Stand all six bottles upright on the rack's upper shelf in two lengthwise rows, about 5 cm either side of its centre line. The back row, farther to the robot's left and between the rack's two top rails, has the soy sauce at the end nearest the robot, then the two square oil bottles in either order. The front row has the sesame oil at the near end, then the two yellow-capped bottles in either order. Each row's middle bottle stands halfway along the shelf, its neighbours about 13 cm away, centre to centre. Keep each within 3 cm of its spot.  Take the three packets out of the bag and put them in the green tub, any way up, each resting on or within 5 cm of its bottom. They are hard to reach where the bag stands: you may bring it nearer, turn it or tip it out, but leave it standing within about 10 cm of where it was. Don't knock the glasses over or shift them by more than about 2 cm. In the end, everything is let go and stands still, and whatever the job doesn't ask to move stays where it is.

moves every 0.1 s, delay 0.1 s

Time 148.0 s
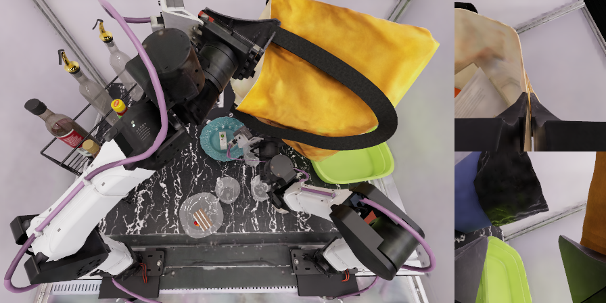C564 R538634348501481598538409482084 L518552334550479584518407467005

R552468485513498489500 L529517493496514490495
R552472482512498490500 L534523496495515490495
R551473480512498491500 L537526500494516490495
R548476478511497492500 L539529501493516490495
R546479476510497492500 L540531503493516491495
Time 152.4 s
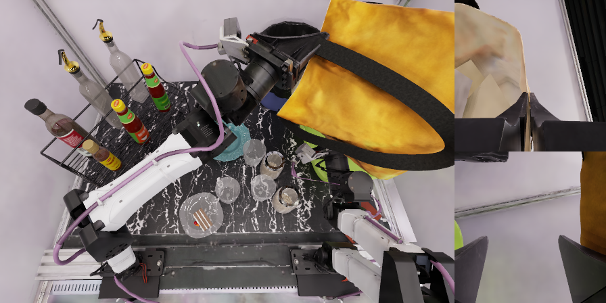C564 R580629339493476597507403476084 L539557333564463567476407473004

R503490496504500498500 L503503501500501500497
R507489494504500497500 L505503501499502499497
R514489491504500495500 L509504503498504497497
R519489487504500494500 L513506504498505495497
R523492483502499492500 L519510506497507493497
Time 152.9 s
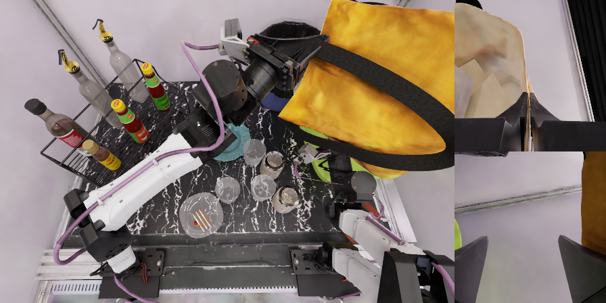C564 R584629338494476597504403477084 L539559333565465567476406474004

R524497481500499491500 L524513508497508492497
R524504479498498491500 L528516508496510491496
R520510479497496490500 L531518508496511491496
R517517479495495490500 L532520506496512492496
R515522479494494490500 L533522505497512492496
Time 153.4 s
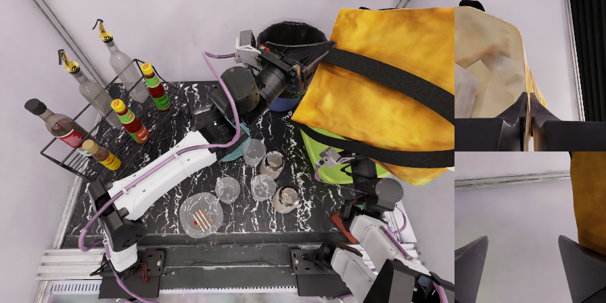C564 R599626332499477597495403476084 L547565337567464564467407482005

R514524479493494491500 L534522503497512492495
R513525479493494491500 L534522501497512492495
R513529478493495492500 L535523499497513491495
R512534479492495492500 L536525496498514491494
R512539479491496494500 L536526493498514491494
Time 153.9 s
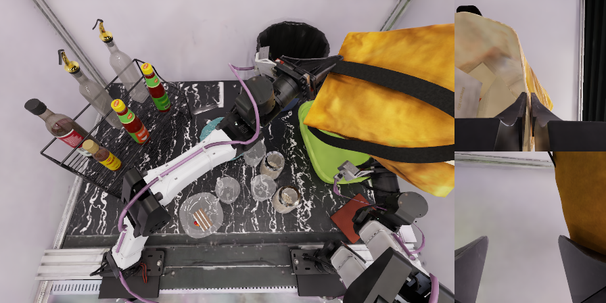C564 R613630324500482598484403482084 L557579343571466561461408494007

R510542479490496495500 L536525491499514490494
R505539482491495496500 L531518487500513490493
R500538485491495497500 L526509482502512489493
R494535490492494500500 L520498477504512489493
R490531493493494501500 L515488475505511489492
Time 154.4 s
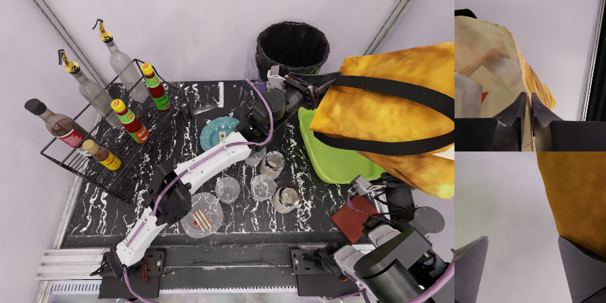C564 R624637316504488599473404490083 L566597350573471561459409506008

R487529496494494504500 L512478472507510489492
R484527500495493505500 L510472467508511489492
R482526502495493505500 L510468465509511489492
R481525502495493505500 L509467464509511489492
R481525502496493505500 L509466463509511489492
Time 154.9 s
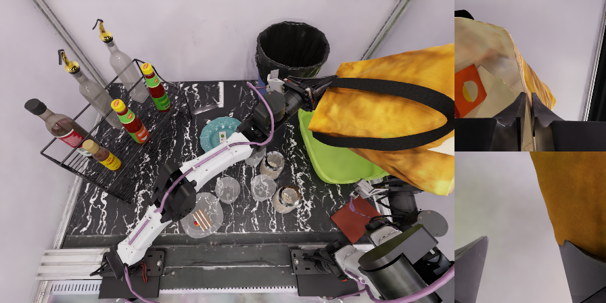C564 R626639314505489599471405491084 L567601353573472562459409508009

R481525502495493505500 L509466463509511489492
R482524502496493505500 L509468465509510489492
R485518502496494505500 L507470467508509490492
R488512503497494503500 L506473470507507491492
R492505503499496501500 L504481476504506493493
